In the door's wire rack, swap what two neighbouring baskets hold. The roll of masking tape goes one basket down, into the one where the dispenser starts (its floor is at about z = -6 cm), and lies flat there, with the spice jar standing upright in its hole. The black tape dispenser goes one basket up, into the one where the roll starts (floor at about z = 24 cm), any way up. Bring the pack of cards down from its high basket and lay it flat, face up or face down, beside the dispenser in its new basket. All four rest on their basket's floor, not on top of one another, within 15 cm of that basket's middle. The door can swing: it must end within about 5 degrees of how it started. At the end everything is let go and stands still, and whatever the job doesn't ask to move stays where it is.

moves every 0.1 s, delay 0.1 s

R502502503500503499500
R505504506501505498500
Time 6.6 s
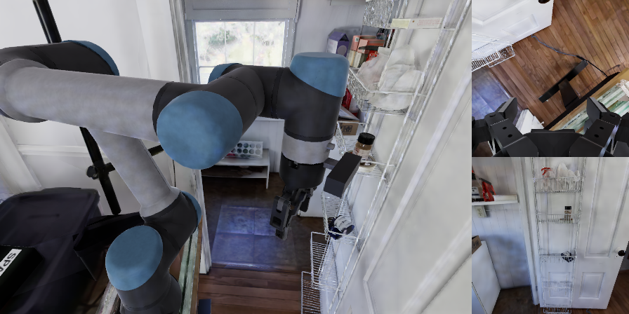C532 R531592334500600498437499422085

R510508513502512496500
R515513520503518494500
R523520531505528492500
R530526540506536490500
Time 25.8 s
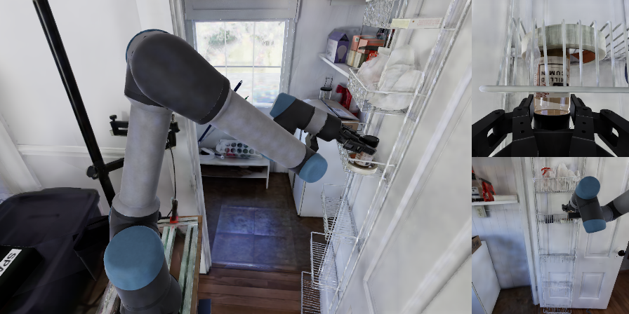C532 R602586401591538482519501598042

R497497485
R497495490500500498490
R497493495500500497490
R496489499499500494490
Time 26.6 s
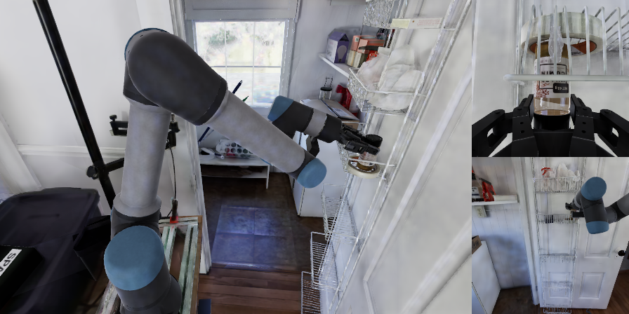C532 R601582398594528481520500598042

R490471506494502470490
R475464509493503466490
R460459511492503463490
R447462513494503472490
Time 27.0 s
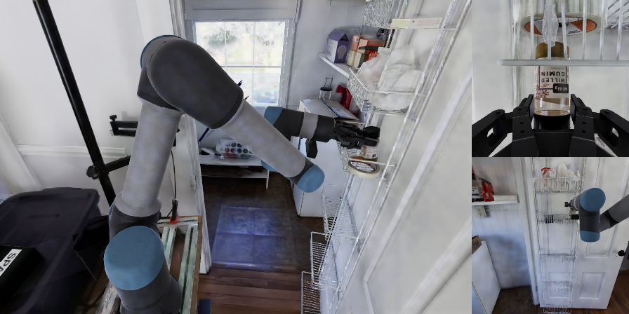C532 R596574400598501479521501598042

R439465515497502481490
R432477518499502491490
R428487521500501498490
R434509521502500504490
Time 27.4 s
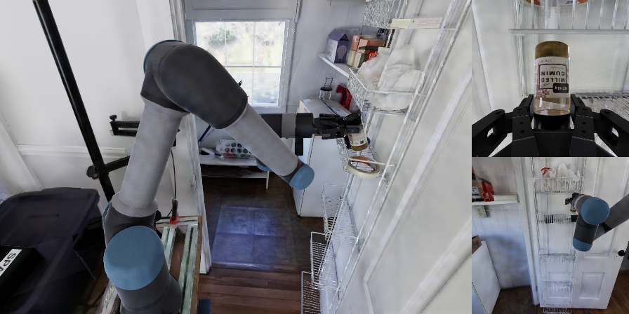C532 R581568405597490477523500597042

R441529520503499509490
R463557516503499512490
R482580512504499515490
R498597509504499516490
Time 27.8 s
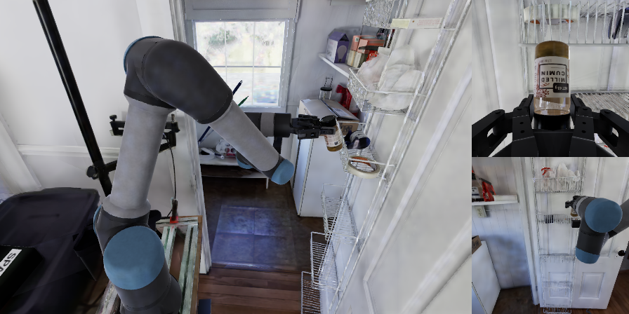C532 R571576409597498477523500597042

R508610507504499516490
R519615504503498516490
R528617502503498516490
R542613499503498516490
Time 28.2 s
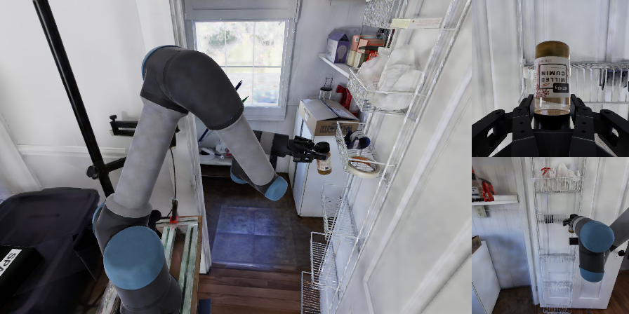C532 R575602410597511479521500598042

R553608497503498515490
R556597496503498514490
R556587495502498512490
R546568496502499509490
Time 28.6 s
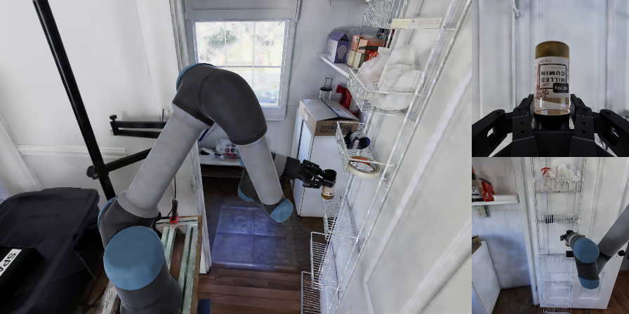C532 R587628410595523481520500598042

R536553497501499507490
R523534498501500504490
R514520499
R507510499
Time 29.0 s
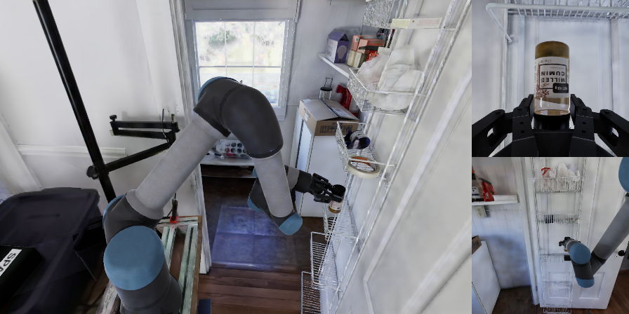C532 R595640409594529481519501598042

R504505500
R502502500
hold
hold
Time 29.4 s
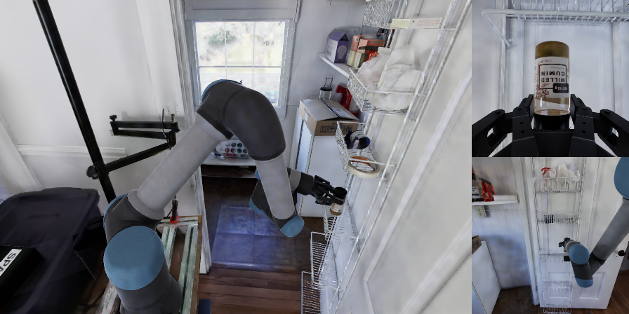C532 R596641409594529481519500598042

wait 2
R503505499500500501490
R507511498
R515527496501499504490
R521542494501499505490
R524551493501499506490
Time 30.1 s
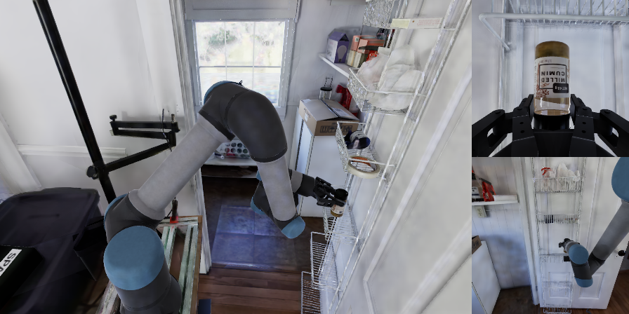C532 R598645408593531482519500598042

R524555493501500507490
R520548494501500506490
R516539495501500505490
R511528496501500503490
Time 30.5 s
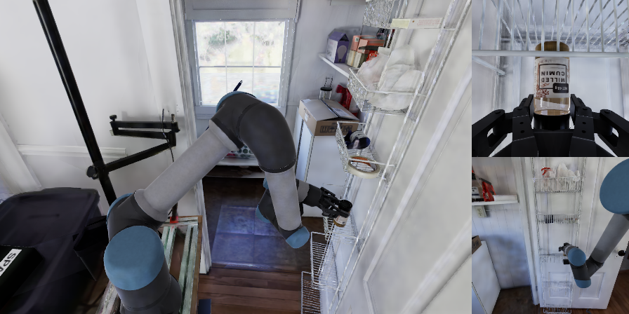C532 R604657407592536482519500598042

R507519498
R504513499500500501524
R502508499500500501524
R501505499500500501524
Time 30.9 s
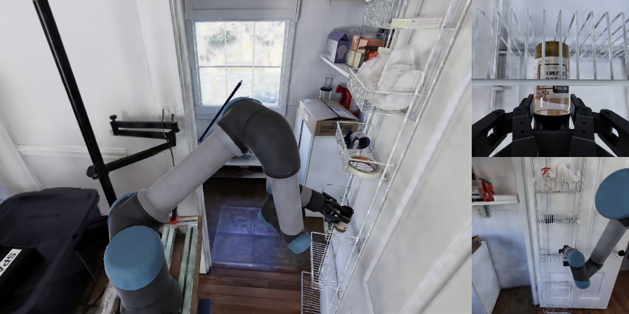C532 R605662406591537483519500598042

R500503500500500500524
R500501500500500500521
R500501500500500500506
hold
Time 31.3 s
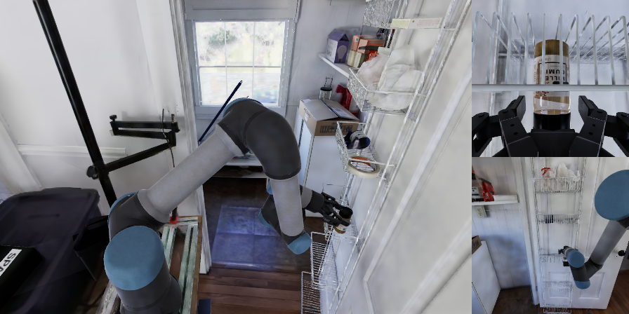C532 R606662406591538483519500598066

hold
R498497500
R496493501500501501500
R490483502499502503500
R484472503499503504500
R475457507499504506500
R468444511499505508500
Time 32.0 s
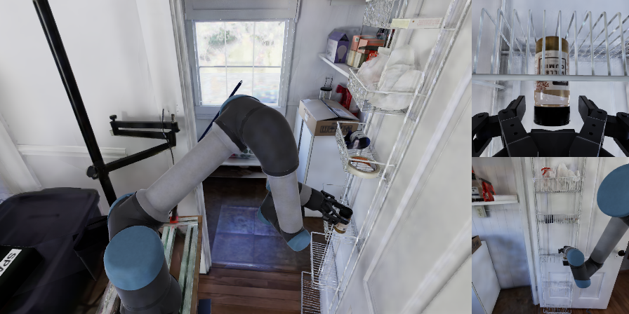C532 R603658407590540481520501598066

R459428517499507510480
R452415522499508512480
R447406525499509513464
R444400527499510514464
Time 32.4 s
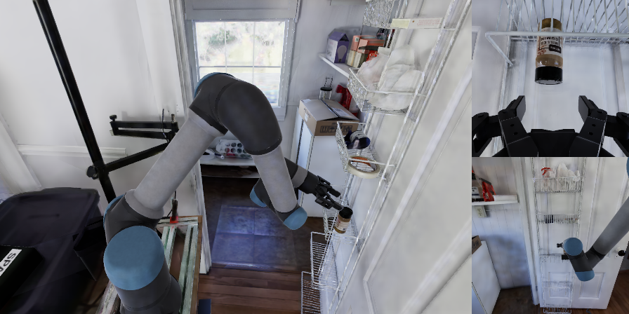C532 R594641411584548476526504597053

R443396527499510514477
R442393526500510514484
R451387524500509514500
R460382521501509514500
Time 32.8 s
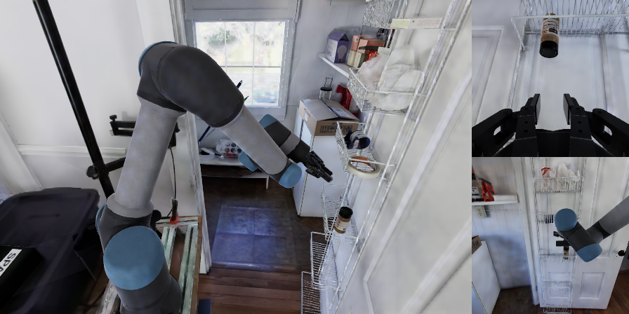C532 R582617419575558469533508594030

R479384516501509513500
R496386511502509513500
R520405505502509512500
R539422500503509511500
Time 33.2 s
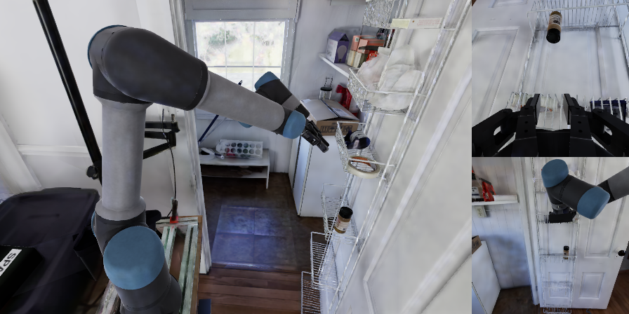C532 R578591423566566464539511591030

R543449496502508509500
R542471495502506507500
R530486495501504504500
R519494497501502503500
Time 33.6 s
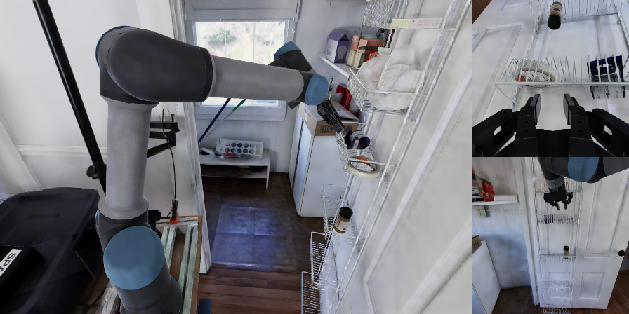C532 R588579422559571461544512589030

R510497498
R505499499
R502499499
hold
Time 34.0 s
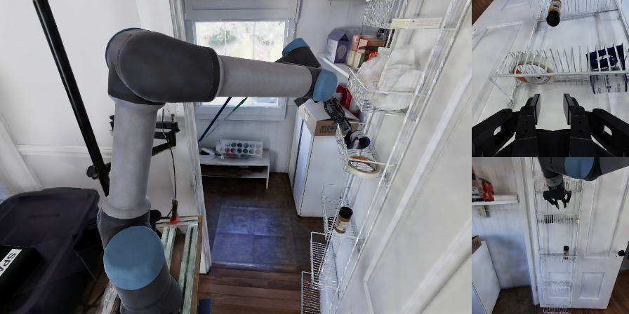C532 R591578422557572461545512589030

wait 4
R504506496498500498500
R509511492497500495500
R521523484495499493500
R532533477494499492500
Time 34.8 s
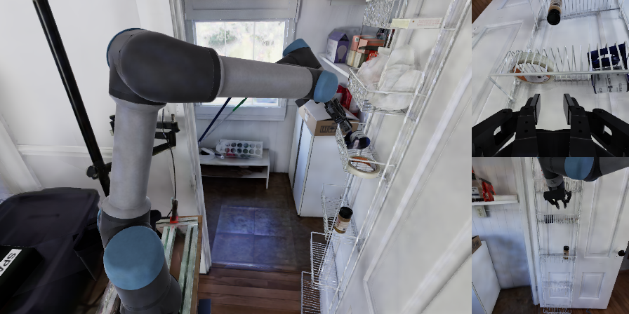C532 R593580421559571461544513589030

R539540474496501496500
R543544474500503501500
R535544477504505506500
R526543482507507510500
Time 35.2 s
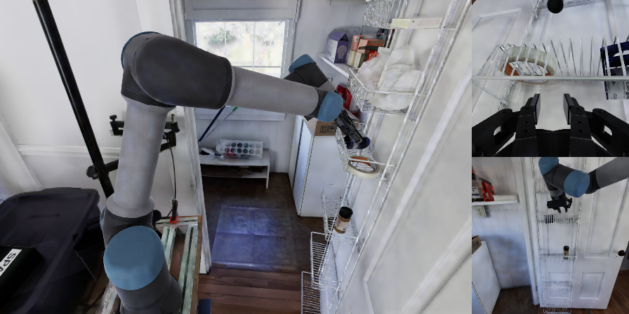C532 R603590414559569459546513588030

R516537488508507511500
R508531492508507510500
R503523496507505508500
R500516498505504506500
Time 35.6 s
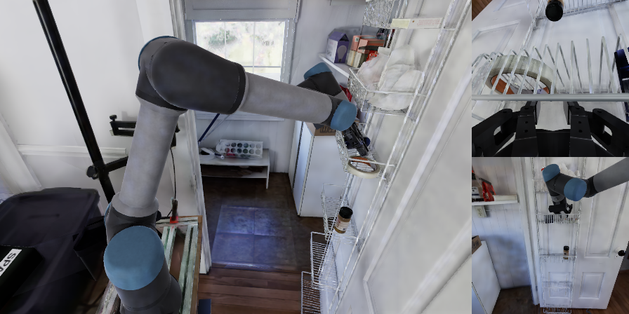C532 R606597412552576460549512586030

R499510499504503504500
R499506499502502502500
R500504500501501501493
R500503500501501501493
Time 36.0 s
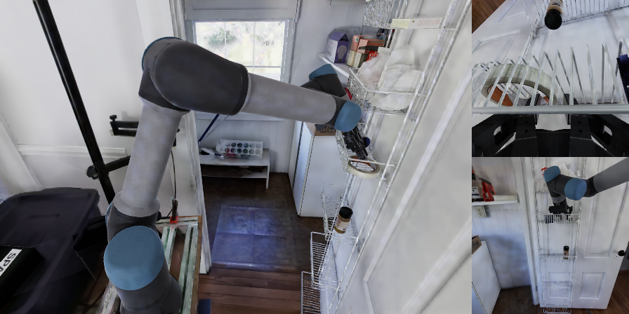C532 R605600412548578461551511586030

R501502500500500500470
R501502500500500500470
R501501500500500500476
R501500500500500500477
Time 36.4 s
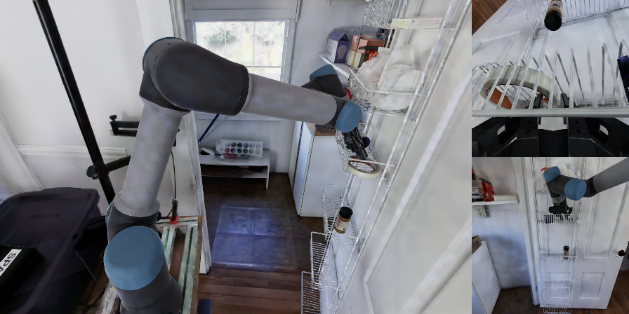C532 R606600412548579461551511585013

R500500500500500500487
R500500500500500500487
R500498500499499499487
R500496500498499497490
R500493500495497495490
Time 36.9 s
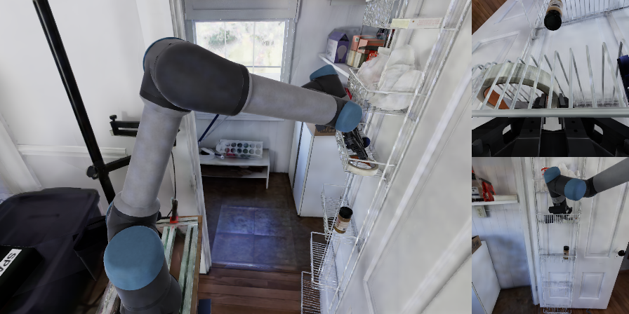C532 R606600411549578461551511585013

R500490500493496492490
R499487501491495490490
R498484502490495489490
R498481502489495488490
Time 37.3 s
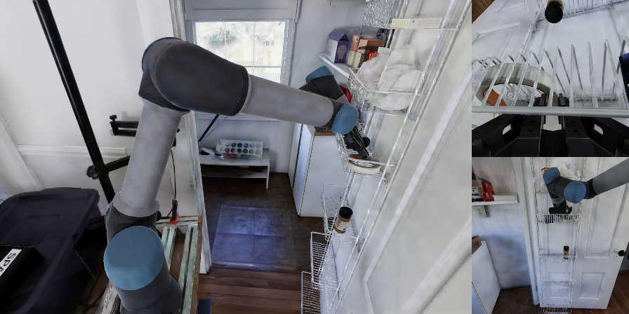C532 R606598412555573458549513586013

R498479503489494487490
R496477503489494487490
R495476504489494486490
R493476505489495486490
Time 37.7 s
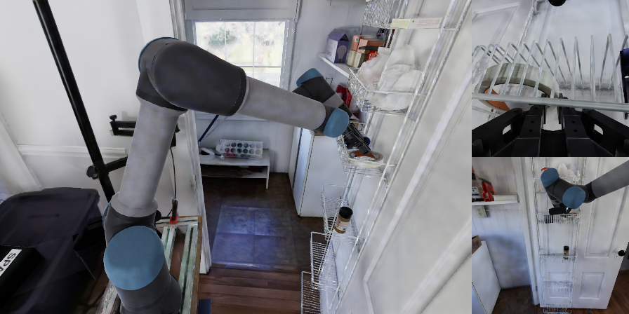C532 R606593412564563455546516587013

R492475505489496487490
R493474505489496487490
R494474505489496487490
R494471505488495485490
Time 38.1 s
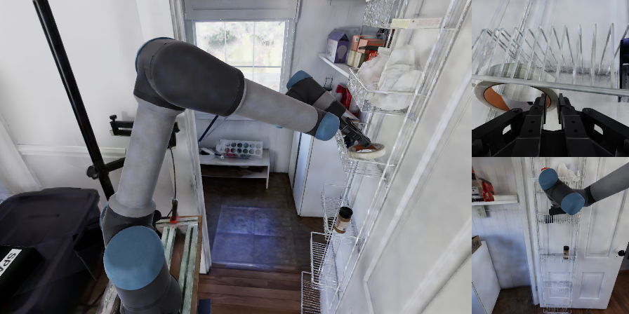C532 R605587413572551452545518587013

R493468505487495482490
R486464507485495479490
R478460509484496477490
R456469515489498483490
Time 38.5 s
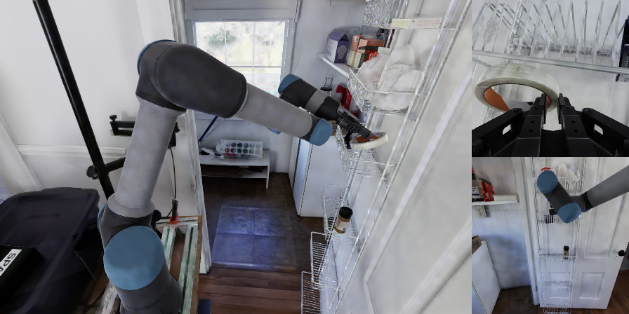C532 R603577415582531451544521587013

R435479520494501490490
R421505524500502498490
R414525526503503503490
R423555523506503506490
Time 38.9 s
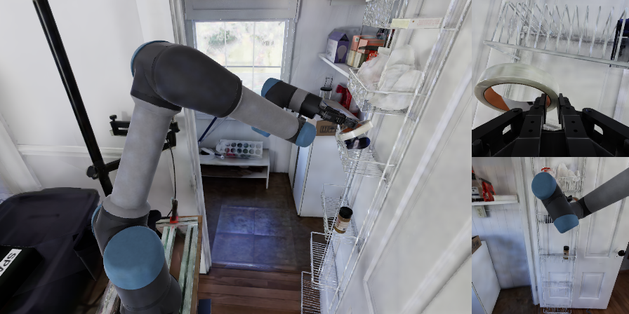C532 R589576420583525450546521586013

R434578520507503508490
R459598513508502508490
R480611508508501509490
R511611501508499509490
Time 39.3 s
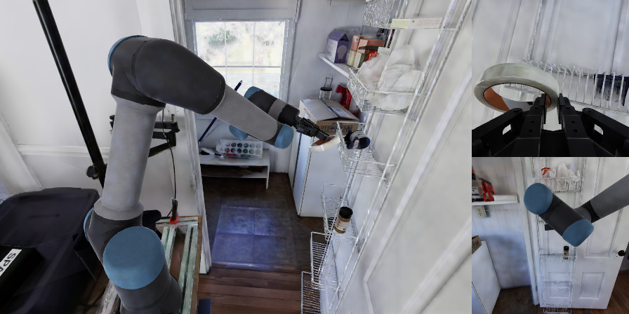C532 R576595425580533450547519586013

R535608496508498510490
R552595493507498509490
R561583490506497508490
R554564491505498506490
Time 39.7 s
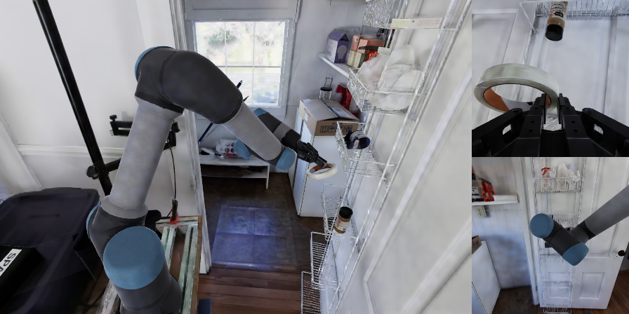C532 R584620424577543453544517588013

R545548492504498505490
R530530495503498503490
R518517497
R510508499
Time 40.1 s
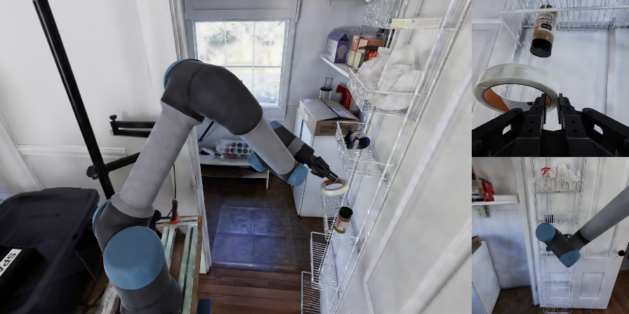C532 R594631422576547456542516589013

R505504500
R502501500
hold
hold
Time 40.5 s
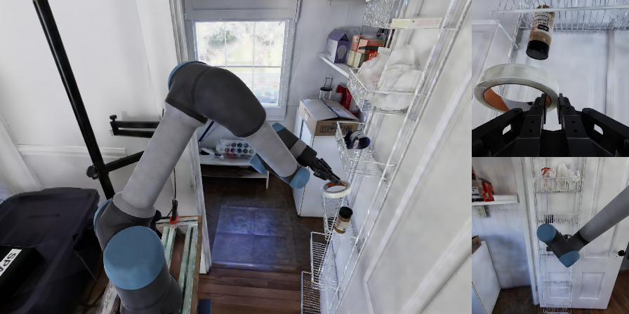C532 R596633422576548457541515590013

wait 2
R506505498501501503490
R513510496503501505490
R528521491506501511490
R542530486508500515490
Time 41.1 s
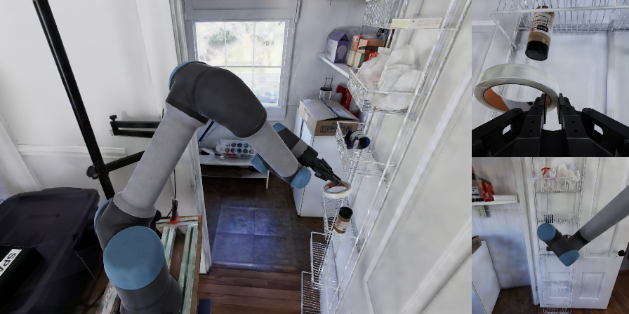C532 R599635421574552458541515590013

R540539486509500516490
R534545488509500516490
R523547491507502513490
R514547494506504510490
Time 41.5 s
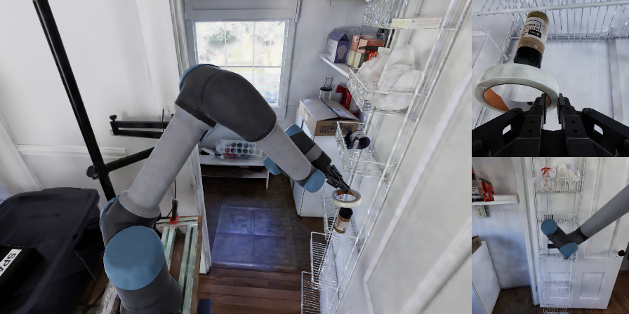C532 R607643419568563461539514591013

R508545496504507507490
R505543498503510504490
R503540499501511502490
R503537500500512501490
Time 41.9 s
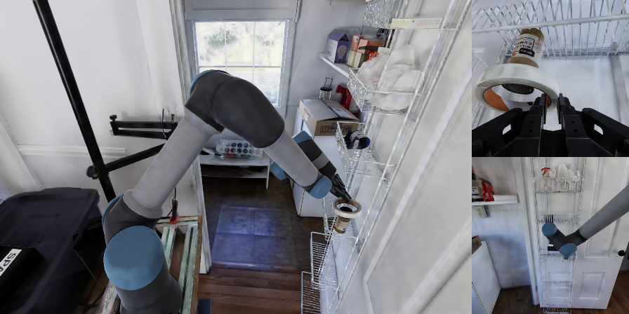C532 R609655418561568459545513588013

R502534500500512501490
R502532500500511501490
R501532500501510501490
R501532500501510502490
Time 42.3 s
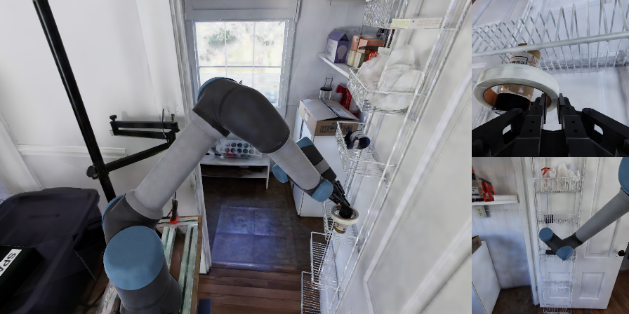C532 R610663418557568454553513584013

R501532500502508503490
R501532500503507504490
R500529500504504505490
R500527499505502506490
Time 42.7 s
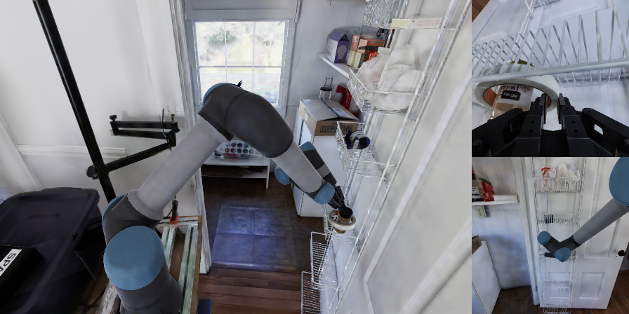C532 R610669418552570452557512581013

R500522499505501505490
R500517499504501505490
R500512499503501503514
R500508500501501502509
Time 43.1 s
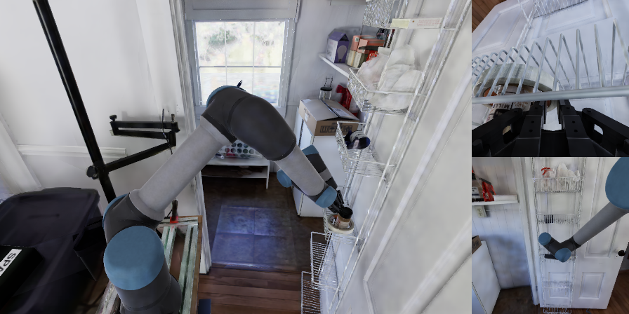C532 R610674417549574455558512581013

R500506500501500501509
R499504500500500501509
R499503500
R499502499
